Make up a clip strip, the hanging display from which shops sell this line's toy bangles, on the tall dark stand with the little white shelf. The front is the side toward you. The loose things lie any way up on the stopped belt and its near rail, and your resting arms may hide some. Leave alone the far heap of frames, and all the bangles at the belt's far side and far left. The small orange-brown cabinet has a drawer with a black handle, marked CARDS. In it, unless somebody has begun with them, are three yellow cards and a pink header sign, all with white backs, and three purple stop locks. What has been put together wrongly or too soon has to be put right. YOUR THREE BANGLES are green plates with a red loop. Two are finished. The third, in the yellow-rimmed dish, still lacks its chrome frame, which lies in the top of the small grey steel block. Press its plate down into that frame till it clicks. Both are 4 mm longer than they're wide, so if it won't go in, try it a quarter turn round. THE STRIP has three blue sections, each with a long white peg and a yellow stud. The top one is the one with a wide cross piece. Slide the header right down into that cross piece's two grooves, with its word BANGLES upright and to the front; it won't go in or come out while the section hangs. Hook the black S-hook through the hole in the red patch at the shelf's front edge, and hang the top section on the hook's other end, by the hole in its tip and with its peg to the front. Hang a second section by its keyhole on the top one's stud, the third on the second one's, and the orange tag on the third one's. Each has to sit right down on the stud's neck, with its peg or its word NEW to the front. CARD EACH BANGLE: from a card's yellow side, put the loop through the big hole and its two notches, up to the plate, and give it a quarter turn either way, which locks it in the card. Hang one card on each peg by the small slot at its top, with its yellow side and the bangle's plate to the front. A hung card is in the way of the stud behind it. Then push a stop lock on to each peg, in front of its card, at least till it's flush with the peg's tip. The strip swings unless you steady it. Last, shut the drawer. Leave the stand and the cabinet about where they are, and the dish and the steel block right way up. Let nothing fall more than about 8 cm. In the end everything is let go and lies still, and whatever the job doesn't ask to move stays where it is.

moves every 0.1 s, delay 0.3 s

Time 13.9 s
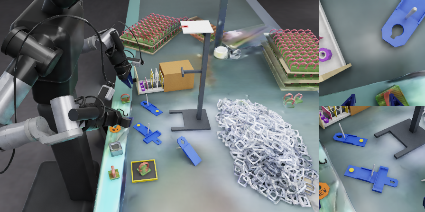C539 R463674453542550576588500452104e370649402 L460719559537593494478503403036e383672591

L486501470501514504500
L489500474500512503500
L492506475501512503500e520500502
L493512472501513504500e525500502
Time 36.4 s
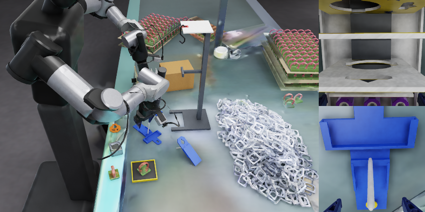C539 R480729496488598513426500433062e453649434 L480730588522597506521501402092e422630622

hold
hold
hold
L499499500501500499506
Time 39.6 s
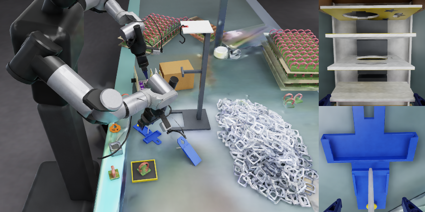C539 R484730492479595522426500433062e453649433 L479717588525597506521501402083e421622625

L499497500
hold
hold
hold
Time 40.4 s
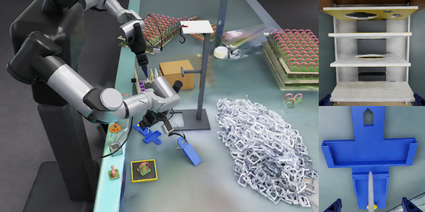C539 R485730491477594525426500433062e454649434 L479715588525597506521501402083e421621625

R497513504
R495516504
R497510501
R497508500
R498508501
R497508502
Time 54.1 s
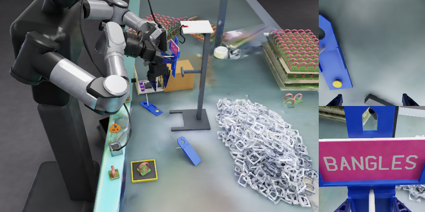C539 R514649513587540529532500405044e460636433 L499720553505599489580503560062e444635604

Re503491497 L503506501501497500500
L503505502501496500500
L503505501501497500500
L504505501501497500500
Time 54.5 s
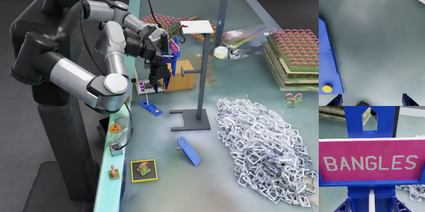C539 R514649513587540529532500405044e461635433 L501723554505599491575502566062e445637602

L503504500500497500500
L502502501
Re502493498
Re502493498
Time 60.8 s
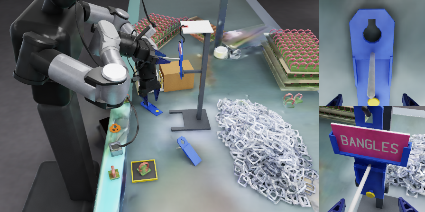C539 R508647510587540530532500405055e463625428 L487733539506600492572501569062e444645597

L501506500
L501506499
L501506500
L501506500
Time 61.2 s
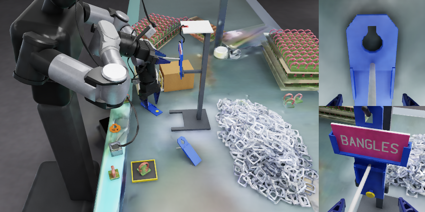C539 R508647510587540530532500405055e463625428 L487736539506600493572500570062e444647596

L501505500
L500504500
L501502501
L500502500
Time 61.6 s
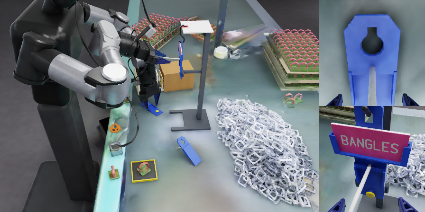C539 R508647510587540530532500405055e463625428 L488739539506600493572501570062e444648595

L500502500
L500502500500500500469
L501501500500500499469
L501500500500500499482
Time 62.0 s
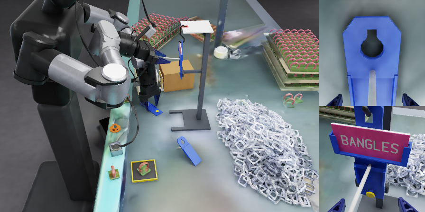C539 R508647510587540530532500405055e463625428 L487740539506600493572501570062e444648595

L500500500500499500488
L500500501500499500488
L500500501500500500488
hold
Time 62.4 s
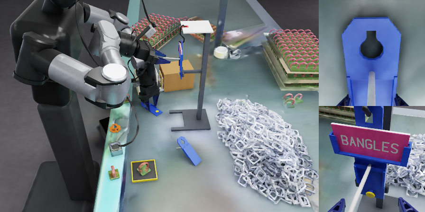C539 R508647510587540530532500405055e463624428 L488740539506600493572500570044e444648595

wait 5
R496489485499500502500 L500485500
R491477469498500503500 L500470500501502499490
R503482465 L504472499502506496490
R512498468500500500500 L502483499504510495490
R514509467499501503500e477490462 L500489502505511495490
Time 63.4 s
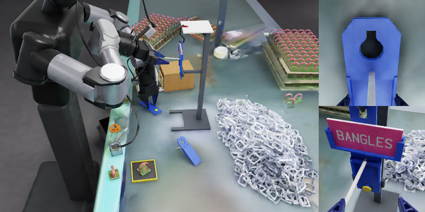C539 R506643504585544529532500405055e461622423 L487734540506600495572499569044e444646596

R512512468e476492466 L500491501505511495490
R510516468499501501500 L501492502506511495490
R507520469 L500493501505511495490
R510520473499500501500 L501493501505512494490e499501501
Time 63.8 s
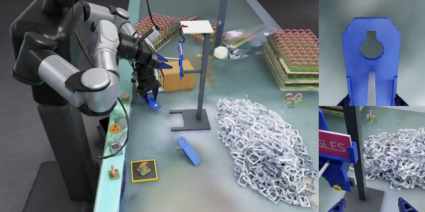C539 R511645491585545529532500405055e453618408 L487729540513599500581490557044e445643598

R512524475 L501493501506512494490e499501500
R512523476499501501500 L501493499505510495490
R516525480 L502493498505510495490
R522525483499501502500 L503493499505511495490
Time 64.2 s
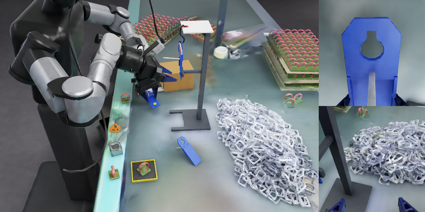C539 R515653481584546529533500406055e444618398 L487727542521598506588479542044e446642598

R523526483 L503494499506511495490
R514515490e497511500 L505493500508513494490
R504506496e498508500 L506491497508515493490
L507490496509516492490
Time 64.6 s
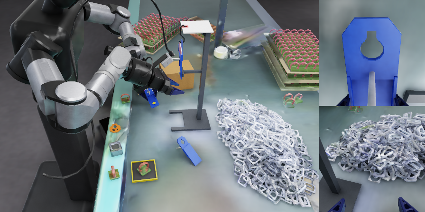C539 R523663474583548528532500405055e440620396 L488724542529595510592470526044e447641597

L508490495509516493490
L508490494509515493490e504502493
L510489495510515492490e503503492
L507490493510515493490
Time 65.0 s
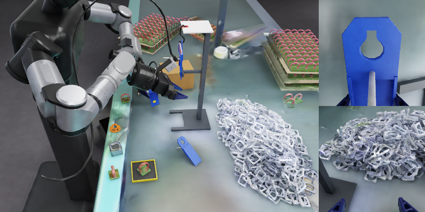C539 R524665473583549527532499405055e439622395 L491721541541590515591459500044e449640595

L509488493510515492490
L510487491510515492490
L510487491511514492490
L511486490511514492490
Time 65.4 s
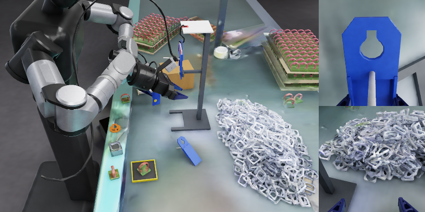C539 R524665473583548527532499405055e439622395 L495716540555582517583451473044e451639592

L510486490511514492490
L511485489512513492490
L510485488512513492490
L512483488512512491490
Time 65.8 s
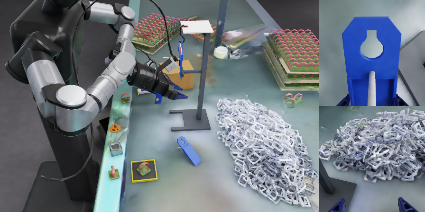C539 R524665473583548527532499405055e439622395 L500711537567572518569449449044e454637588

L511483488513512491490
L511482486513512490490
L510482486512511490490
L510482486513511490490
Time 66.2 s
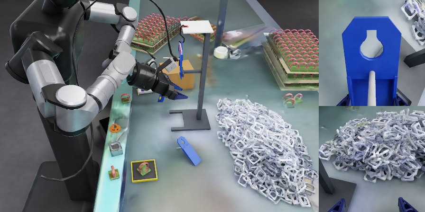C539 R524665473583548527532499405055e439622395 L504705533578560517552453428044e458635582

L511481486513511490490
L510481485513510490490
L510480484514509489490
L510481483514508489490
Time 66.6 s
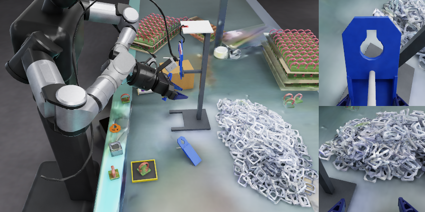C539 R524665473583548527532499405055e439622395 L508697527588545514533463413044e460633574

L511481484514508488490e499508488
L507488490508505493490e496512500
L505493494506502495490
L507488490508504492490
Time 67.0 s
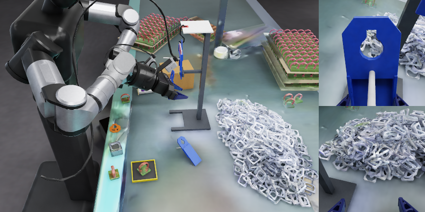C539 R524665473583548527532499405055e439622395 L513689521596527509515479403044e462632567

L507489489508504492490e497509496
L504493494504502496490e495513504
L502497496502501497490
L504494495504502496490
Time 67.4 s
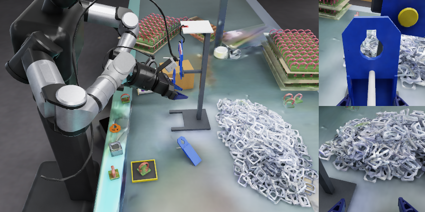C539 R524665473583548527532499405055e439622395 L515685518598518507509489401044e461635565

L504494494505502496490
L504493494503502496490e494513505
L503494494503502497490e491518509
L503498499503500498490
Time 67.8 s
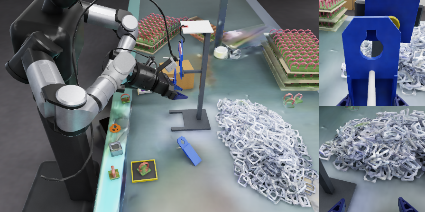C539 R524665473583548527532499405055e439622395 L516684517599513506507494400044e459639566

L503495497503501497490
L502496496502501497490
L501497497e494510504
L500498498e494510505
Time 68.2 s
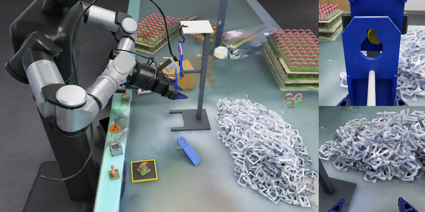C539 R524665473583548527532499405055e439622395 L518683515599509504504499400044e458642567

hold
L501498499
L501498499
hold
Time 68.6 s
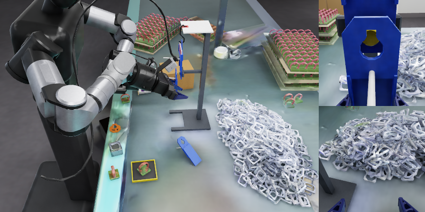C539 R524665473583548527532499405055e439622395 L518682514600508504504500400044e456644568

hold
L503499500
L506498500500499501490
L506498501
L506498501e494509507
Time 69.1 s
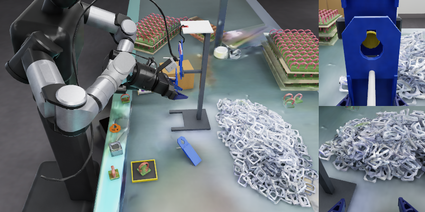C539 R524665473583548527532499405055e439622395 L518682514600508504504500400044e456644568

L506500502e492512508
L504502503
L505500503
L506500503
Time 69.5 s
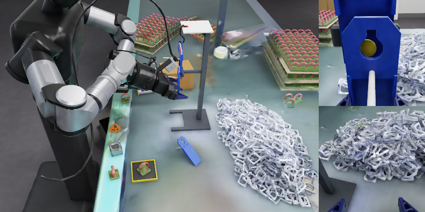C539 R524665473583548527532499405055e439622395 L520681514600508504504499400044e456645569

L505500502e496506504
L502500502e495507503
L501501502
L501501502
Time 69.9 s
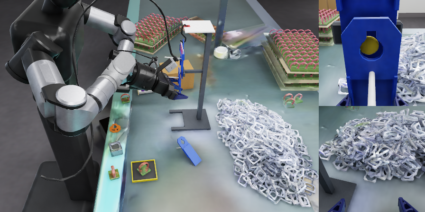C539 R524665473583548527532499405055e439622395 L522681514600508504504500400044e455647570

L501501502
L501501502
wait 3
L497500500
L494500500
L494499499
L496498499e492510504
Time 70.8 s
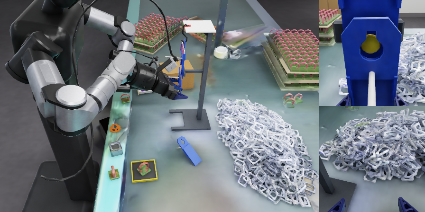C539 R524665473583548527532499405055e439622395 L522681515600508505505500400044e453649571

L498497499e491511506
L501499500
L503498498
L504498499
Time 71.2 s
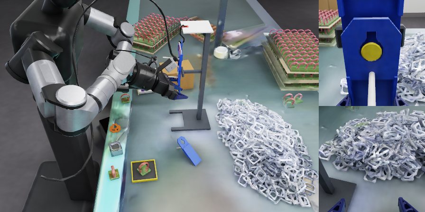C539 R524665473583548527532499405055e439622395 L521681515600508505505500400044e452650572

L504498499e493508502
L502498498e493509502
hold
L499499497
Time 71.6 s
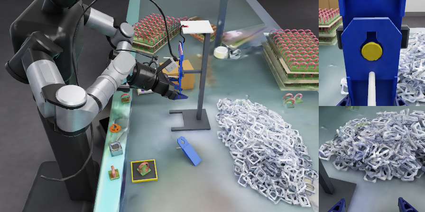C539 R524665473583548527532499405055e439622395 L522680515600508505505500400044e451651573

L499499497
L499499497
L499499498
hold
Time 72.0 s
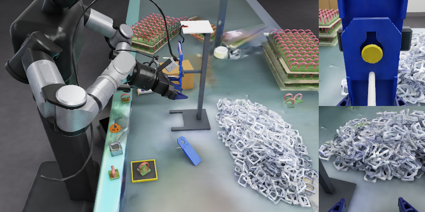C539 R524665473583548527532499405055e439622395 L522681516599509505505500400044e450653573

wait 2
L499502499500501501490
L498504500501502503490
L498506502501502504490
L498506502500501504490e494505508
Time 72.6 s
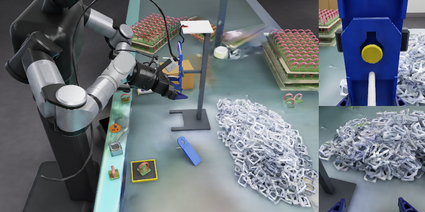C539 R524665473583548527532499405055e439622395 L522681515600509504504499400044e449653574

L498506502501501504490e492507508
L498507503500502504490
L499504502
L500502502
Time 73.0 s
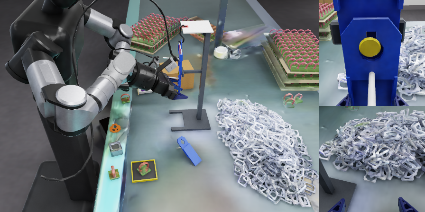C539 R524665473583548527532499405055e439622395 L521683515599514502501501400044e448654576

hold
hold
L500501502
L500501502
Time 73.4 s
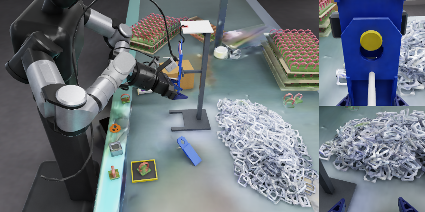C539 R524665473583548527532499405055e439622395 L521684515599516500500501400044e448654577

hold
hold
hold
L500500500501500500514
L500500500500500500512
L500500500500500500508
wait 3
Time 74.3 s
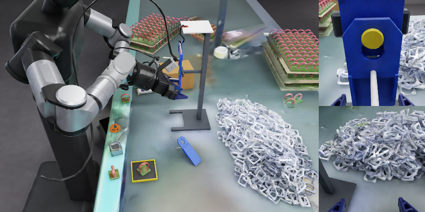C539 R524665473583548527532499405055e439622395 L521684515599516500500501400054e448654577

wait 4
R491512499494497496500 L488498500
R483524497488494493500 L476496500
R483526500491495497500 L480498499
R488526499491495497466 L479498499e485515502
R489530496487494494465 L473496500e479520502
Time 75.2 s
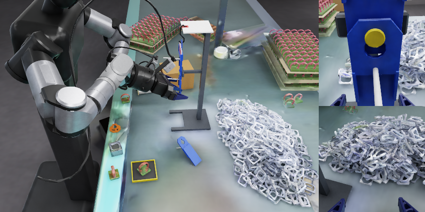C539 R522668471585545526535488407055e437624395 L516683516599516501501501400054e446656578

R489527497491496497479 L479500499
R492527495491497497500 L480498498
R494530493487496494500 L475496499500501499500e479516502
R492530495490497498500 L478498497e475519503
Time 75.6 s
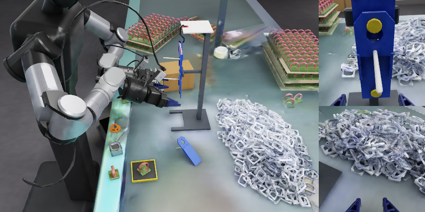C539 R517678470586543526540473412021e434630395 L508682515599516500500501400054e440661579

R494528493489497498500 L490504497501506499500
R496530491486496496500e490520504 L498504494503511496500
R493530493489497498500e490519504 L500504498504509496500
R494528492490498498500 L496503497504510496506e491498518
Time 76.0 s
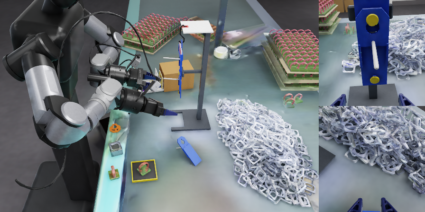C539 R516688467589540523541455421021e431636395 L500681514599514496495502400054e435664581

R495531491486497497500 L492503496504512495506e490496522
R495529492489498499500 L493505500504509496500
R496528492489498500500 L490503498504509496500
R498528492487497499500 L487501497504510496500
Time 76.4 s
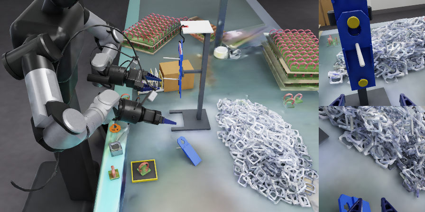C539 R514700463590540520542439433021e428642397 L499682513598508481480509402059e433662589

R497527493489498499500 L487502497503510496500
R498516496494499499500 L492501499501506498500
R499513497495499500500 L492502499502504499500
R500513497494498500500 L491500496502505498500
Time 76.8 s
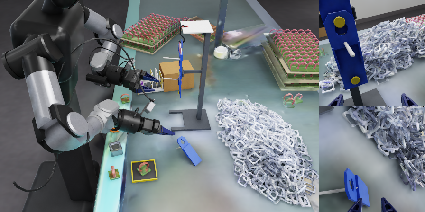C539 R514711460590541516542428445021e428647400 L495682512595503468468516407060e432659595

R500513498494498500500 L491501496502505498500
R501510499495499500500 L493501498501504498500
R501508500497499500500e497507504 L494500498501503499500
R501506500497499500500e496506503 L495501499501503499500
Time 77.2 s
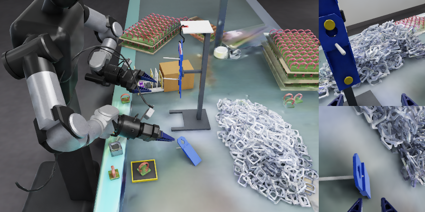C539 R514716457590542514543424452021e427649401 L492683511592502462462520409060e432657598

R500506499 L495500498501503499500
R500505500498500499500 L496501499
R500506500497499499500 L496500498501502499500
R499507500 L496500498500503499500
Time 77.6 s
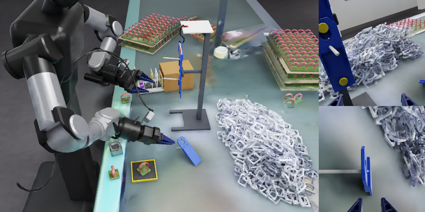C539 R514719457590543513544421456021e427651403 L490683510591501458459522411060e432656599

R499504501 L498500500
R499502502 L499500500
R499501502
R499501502
